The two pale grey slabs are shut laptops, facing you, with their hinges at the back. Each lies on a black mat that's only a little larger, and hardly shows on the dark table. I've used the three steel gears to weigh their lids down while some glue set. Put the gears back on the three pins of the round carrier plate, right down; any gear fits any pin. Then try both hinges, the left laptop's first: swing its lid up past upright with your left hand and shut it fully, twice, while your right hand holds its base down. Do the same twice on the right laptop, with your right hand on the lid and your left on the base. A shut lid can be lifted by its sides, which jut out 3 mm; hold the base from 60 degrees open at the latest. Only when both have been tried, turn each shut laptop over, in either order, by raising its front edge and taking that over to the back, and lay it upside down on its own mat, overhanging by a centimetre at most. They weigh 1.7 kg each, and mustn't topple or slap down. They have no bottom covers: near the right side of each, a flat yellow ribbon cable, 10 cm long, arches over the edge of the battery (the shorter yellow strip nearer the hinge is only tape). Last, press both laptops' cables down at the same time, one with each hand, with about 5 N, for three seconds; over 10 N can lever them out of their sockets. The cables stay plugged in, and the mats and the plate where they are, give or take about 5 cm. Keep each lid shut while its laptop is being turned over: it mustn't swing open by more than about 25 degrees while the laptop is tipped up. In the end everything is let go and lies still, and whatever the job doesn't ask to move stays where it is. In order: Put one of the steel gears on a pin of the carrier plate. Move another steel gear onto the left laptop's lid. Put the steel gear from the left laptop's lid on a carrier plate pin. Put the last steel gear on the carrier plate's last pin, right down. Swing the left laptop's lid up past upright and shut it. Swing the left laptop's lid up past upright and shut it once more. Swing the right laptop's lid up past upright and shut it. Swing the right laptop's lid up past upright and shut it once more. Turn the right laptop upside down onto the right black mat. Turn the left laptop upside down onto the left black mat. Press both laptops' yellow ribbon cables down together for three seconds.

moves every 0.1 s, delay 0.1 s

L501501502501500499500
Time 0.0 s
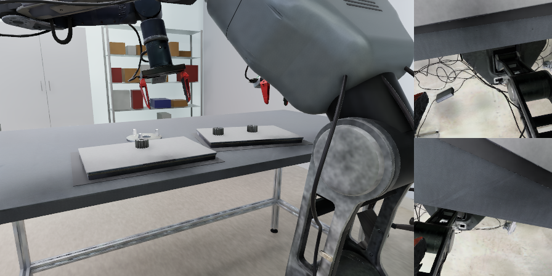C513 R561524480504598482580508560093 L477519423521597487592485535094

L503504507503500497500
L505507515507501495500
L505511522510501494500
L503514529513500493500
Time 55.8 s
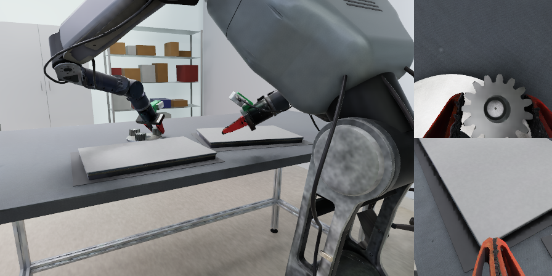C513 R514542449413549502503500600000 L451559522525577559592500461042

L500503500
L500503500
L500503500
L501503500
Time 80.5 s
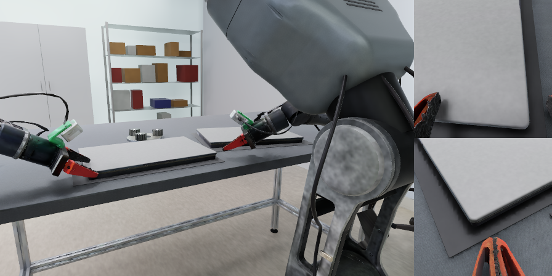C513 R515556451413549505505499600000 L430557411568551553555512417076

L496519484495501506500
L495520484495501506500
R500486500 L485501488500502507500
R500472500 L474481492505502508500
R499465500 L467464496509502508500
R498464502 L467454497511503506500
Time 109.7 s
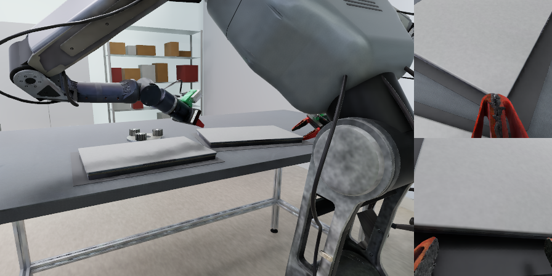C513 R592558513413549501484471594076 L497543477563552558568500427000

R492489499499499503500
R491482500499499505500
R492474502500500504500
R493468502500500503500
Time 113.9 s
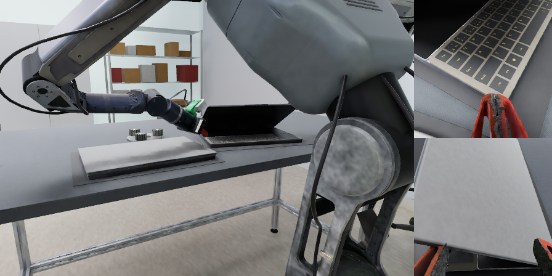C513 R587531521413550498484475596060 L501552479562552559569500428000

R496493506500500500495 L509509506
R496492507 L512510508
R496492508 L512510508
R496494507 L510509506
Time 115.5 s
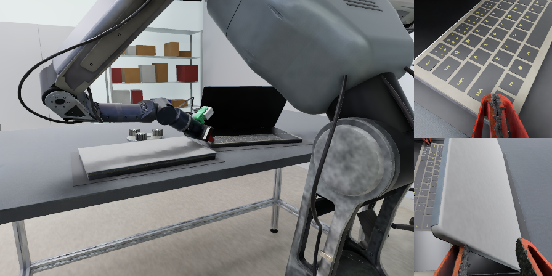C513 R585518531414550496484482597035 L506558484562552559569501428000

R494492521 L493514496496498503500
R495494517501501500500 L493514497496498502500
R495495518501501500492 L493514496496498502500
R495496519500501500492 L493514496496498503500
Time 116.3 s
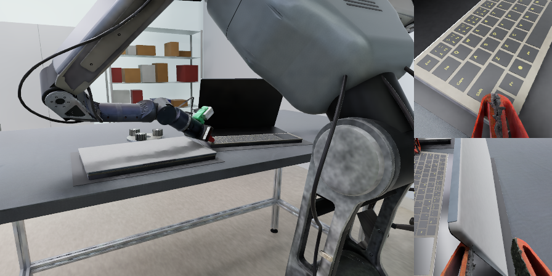C513 R582512541414550493484486598028 L506558484562552559569500427000

R495499522501501499500 L493514496497498502500
R496500519 L493514496497498503500
R496501520500502499495 L493514496497498503500
R496503520499502498495 L493514496496498502500
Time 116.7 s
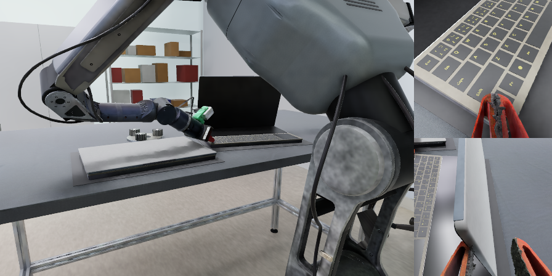C513 R581511546414550492484488598027 L506558484562552559569500427000

R496504522499501498500 L493514496496498502500
R496505522 L493514496496498502500
R496505522500501498500 L493514497496498503500
R497506522499501498500 L493514496496498502500
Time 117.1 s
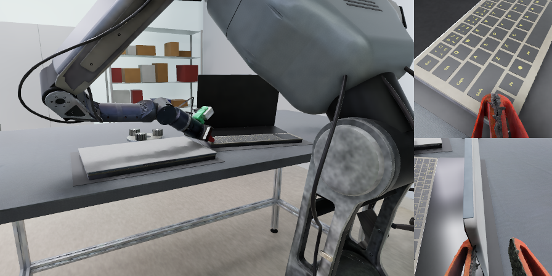C513 R579510552414550490484491598025 L506558484562552559569500427000

R497506522499501498500 L493514496497497502500
R498506519 L493514496497497503500
R498508517500502498500 L493515496496498503500
R498509517 L493514496496498502500
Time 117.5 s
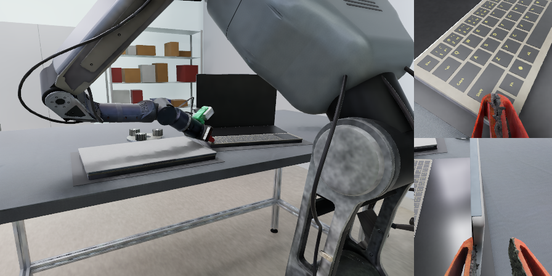C513 R578510558414550489484494599025 L506558484562552559569501428000

R498510520499501498500 L493514496496498502500
R498511520 L493514496496498502500
R498512520499501497500 L493514496496498502500
R498512519499501497500 L493514496496498502500
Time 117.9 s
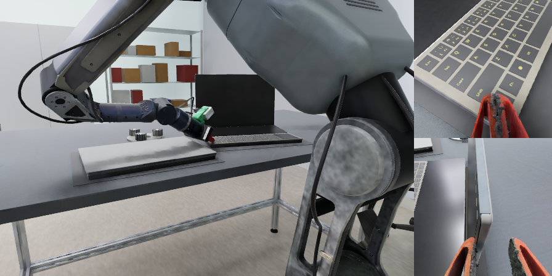C513 R577511563414550487484497599024 L506558484562552559569501427000

R498512519499501497500 L493514496496498502500
R499512515 L493514496496497502500
R500511511 L493514496496497502500
R501511508 L493514496496498502500
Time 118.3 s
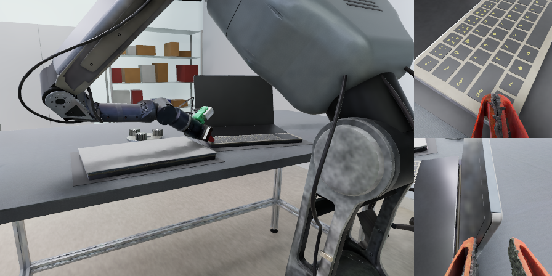C513 R576512569414550487484500599024 L506558484562552559569500428000

R502509500 L493514496497498503500
R502507492501500498500 L493514496496498502500
R503506487 L493514496496498502500
R504505483499498498500 L493514496496498502500
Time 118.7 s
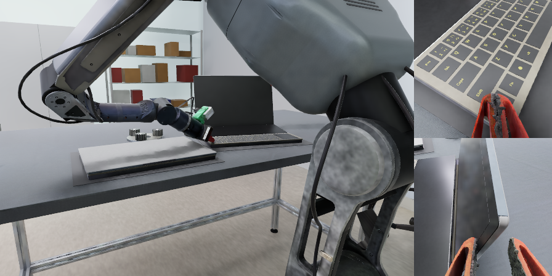C513 R575512569414550488485498599024 L506558484562552559569501427000

R506505483 L493514496496497502500
R506505483 L493514496496497502500
R506505480 L493514496497498503500
R505504476498497499500 L493514496497498503500
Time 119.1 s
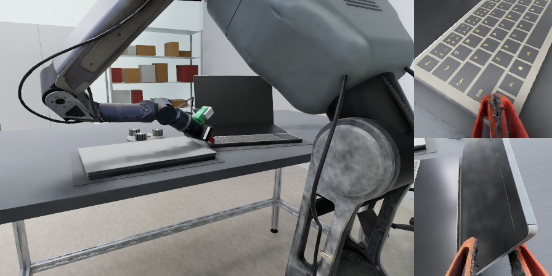C513 R575511565415551489486497599024 L506558484562552559569500428000

R504506481498496499500 L493514496497498503500
R504508482499497498500 L493513496496498503500
R505509479499497498500 L493514496496498503500
R506509474499497499500 L493514496496498502500
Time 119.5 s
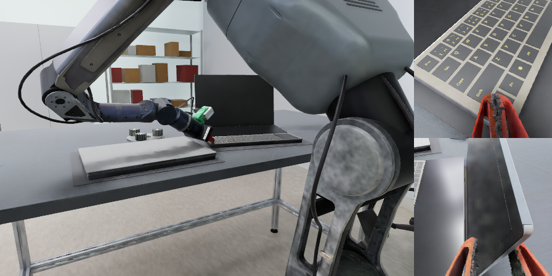C513 R576510561415551489485496599024 L506558484562552559569501427000

R506510474500498499500 L493514496496498502500
R507512473500497498500 L493514496496498502500
R507512473499497498500 L493514496496497502500
R507513474499497498500 L493514496496497502500
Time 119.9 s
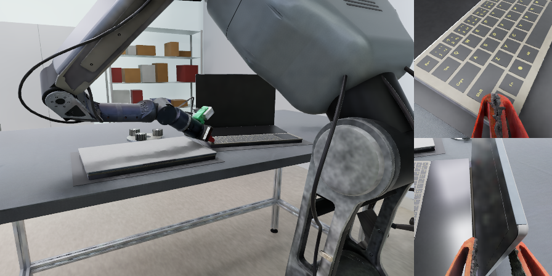C513 R578510556414550491486494599024 L507558484562552559569501427000

R507513474500497497500 L493514496497498503500
R507514473499497497514 L493514496497498503500
R507515473499497497514 L493514496497498503500
R507516474499497498508 L493514496497498503500
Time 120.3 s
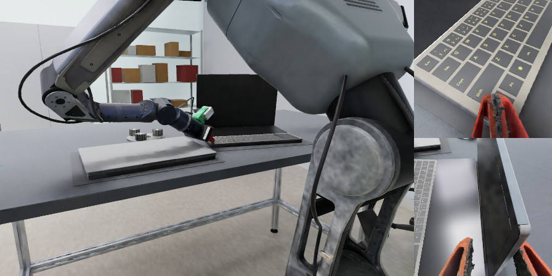C513 R579510550414550492486492599033 L507558484562552559569500427000

R507516474499497498500 L493513496496498502500
R507516474498498497500 L493514496496498502500
R507515474498498497500 L493514496496498502500
R508515474498497497500 L493514496496498502500
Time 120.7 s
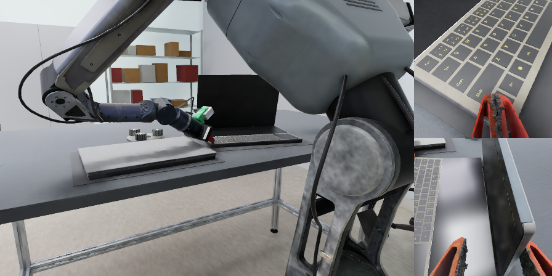C513 R580512544414550493486490599038 L507558484562552559569501427000

R507515475498497498500 L493514496496497502500
R507515476499498498513 L493514496496497502500
R507516476499498497513 L493514496497498503500
R507517476498498497507 L493514496497498503500
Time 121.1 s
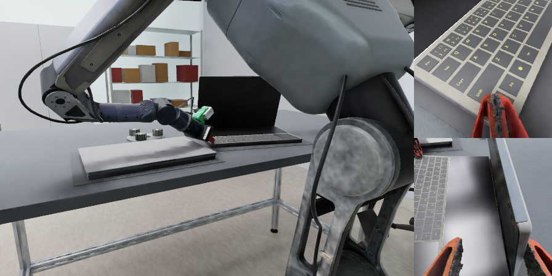C513 R581514538414550493486489598047 L507558484562552559569500428000

R507517476498498498500 L493514496497498503500
R507517476499498498500 L493514496497498503500
R507517476498498497500 L493514496496498503500
R507516476498498497500 L493514496496498503500
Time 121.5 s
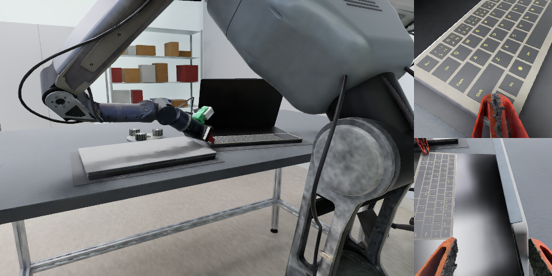C513 R582516533414550493486489598050 L507558484562552559569501427000

R507515478 L493514496496498502500
R506516478499499498514 L494511497497498502500
R506517479499499498514 L496509497497498501500
R507518479498499498508 L497507498498499501500
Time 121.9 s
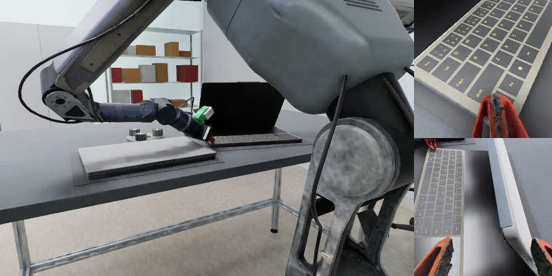C513 R583519527414550493485488598060 L507558484562552559569501427000

R507518480 L498505498
R506518479 L500503498499499500500
R506518479499499498500 L501501499
R507517480 L502499499500500499500
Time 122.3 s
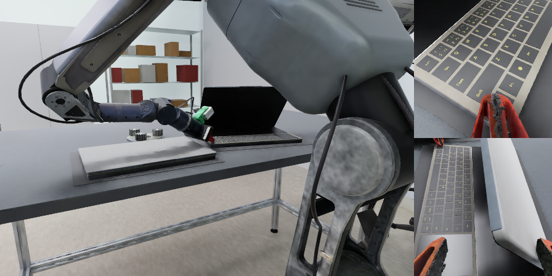C513 R584523522414550493485488598064 L507558484562552559569500428000

R507517480 L503497499
R506517481499499498512 L499496497
R505518481499499498512 L495496494
R505519482498499498507 L491497492
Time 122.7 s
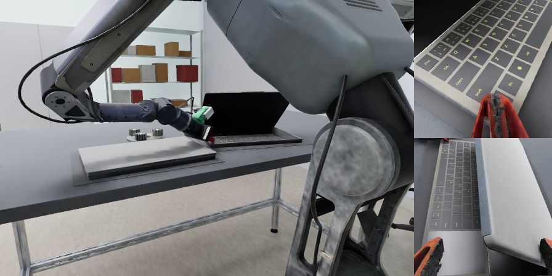C513 R585527518414550494485487598072 L506558483562552559569500428000

R506519483 L490496492
R506519483 L491495492
R506520483499499498500 L491495492
R505520483 L492494492
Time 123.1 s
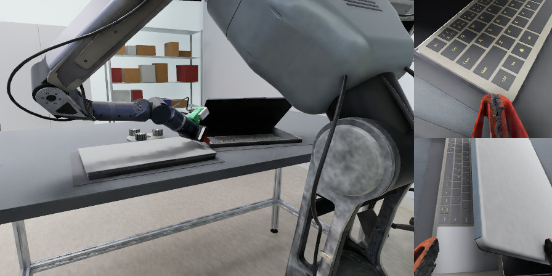C513 R586531514414550494485487598076 L502558480561554559570500428000

R505519483 L493493492
R505520484 L496494495
R505520485 L499496497
R504521485 L500496498
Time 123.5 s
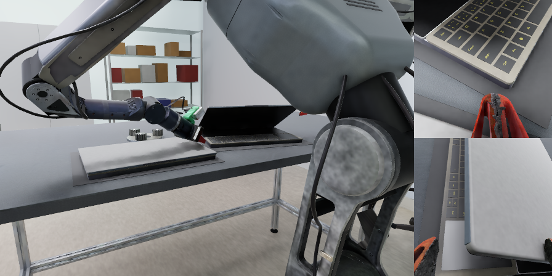C513 R587536510414551494485486598076 L498557478560554559570500428000

R503521485 L501496498
R503521485 L500497498
R503521486 L501496498
R504521486499499499500 L500496498
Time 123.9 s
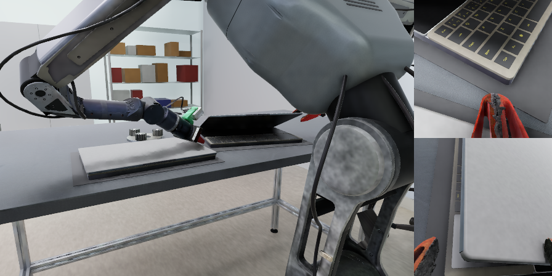C513 R588541507414550493484487598076 L498557477561554559570500428000

R504519487 L501496498
R504520488 L502496499
R504520489 L503496500
R504521489499500498500 L503496500
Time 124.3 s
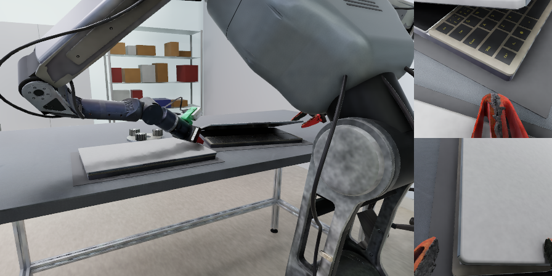C513 R588546505414550494485486598076 L497558477561554559570500428000

R504521490 L503496500
R504522490498499497500 L502497500
R505523490498499498500 L501498500
R505522490
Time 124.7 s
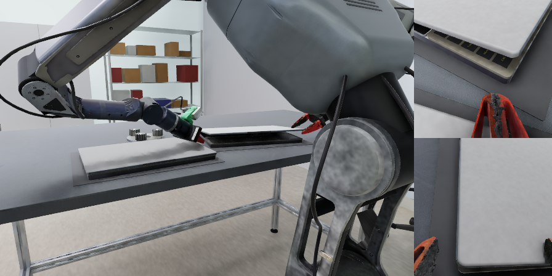C513 R588552504414551494485486598076 L498557477561553559569499428000

R504519490
R507518492499500496500
R510518494499500494500
R510515494499500494500
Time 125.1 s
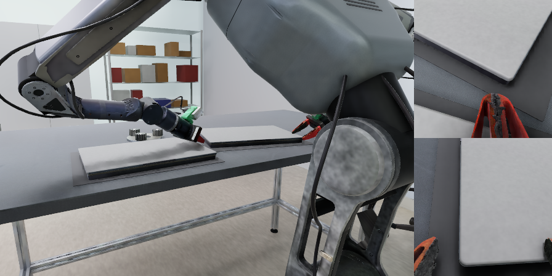C513 R589557503415552494486487598076 L498557477562552559569499428000

R511516495499500493500
R513519495499500492500
R514519495499501492500
R514520495499501492500
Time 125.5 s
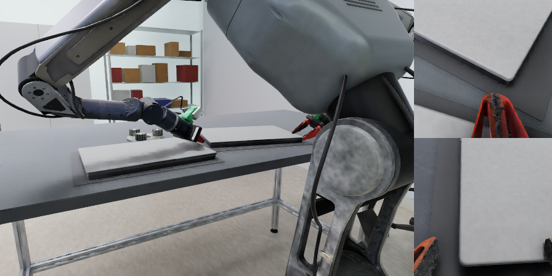C513 R589557503415552494485487598076 L498557477562552559569499428000

R518500504504500495500 L500486500
R522479513509499498500 L500472500
R524461521512499502500 L499464501
R520450524513498506500 L497464502
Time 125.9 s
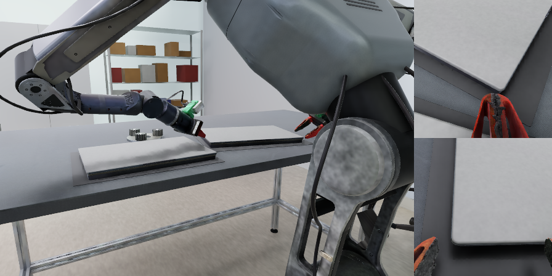C513 R593553507415553498485480597076 L499550476562552559569499428000

R512469514508498503500 L498478502
R507490504504499500500 L498492502
R502500496 L498501500
R501502494
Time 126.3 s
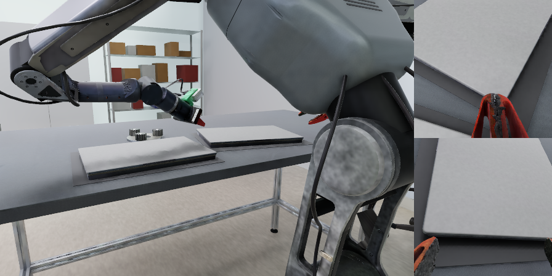C513 R597542513413549503486470594076 L498542477562552559569500427000

R501502494
R501503494
R501503495
R500502497
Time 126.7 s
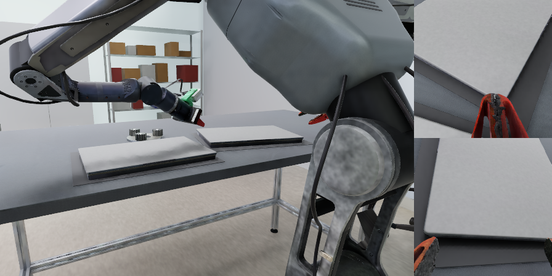C513 R597542512413549502485470594076 L498543477562552559569500428000

hold
hold
hold
R498506501
R496511503
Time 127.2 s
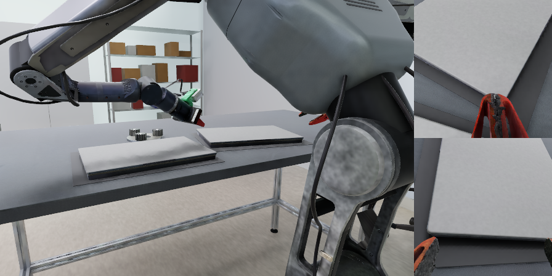C513 R597543512413549502485470594076 L498543477562552559569500428000

R495515504
R495516505
R495516505499500499500
R495516505
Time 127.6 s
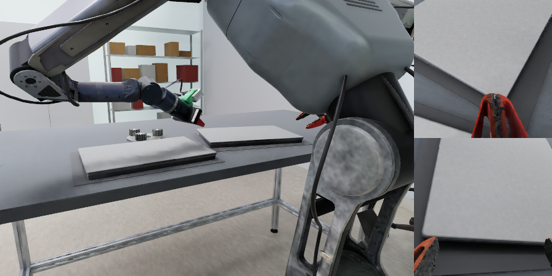C513 R595547512413549501484471594076 L498543477562552559569500428000

R496513505
R497514504
R498515503
R498517502
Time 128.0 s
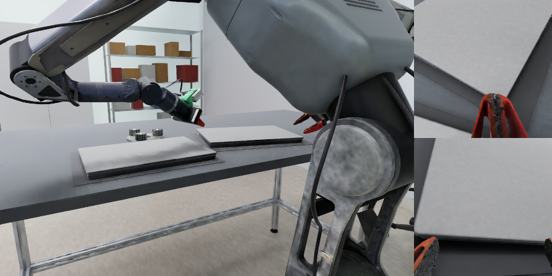C513 R593552513413549500484471594076 L498543477562552559569500428000

R498518500
R499513500
R498507500
R499504502
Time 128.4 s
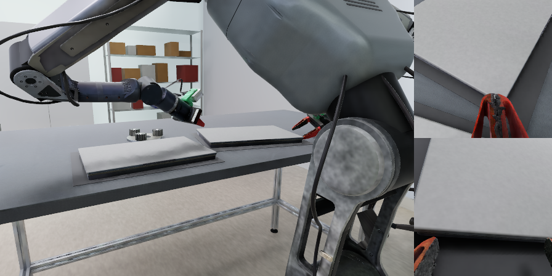C513 R592557513413549500484471594076 L498543477562552559569500428000

R495502501
R490500499500500501500
R488498499
R491498499
